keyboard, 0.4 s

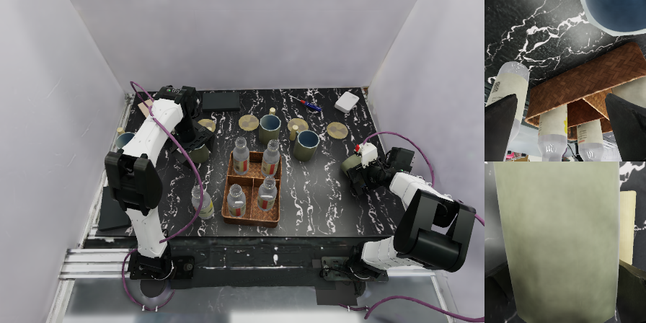R 446 823 404, -12 79 60, 87 -20 44, 90. L -152 709 432, 0 100 -2, 65 2 76, 90. Camera 853, -1 86 50, 100 1 0

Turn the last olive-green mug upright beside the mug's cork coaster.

R> d1 f1 s1 i5 q1 j3
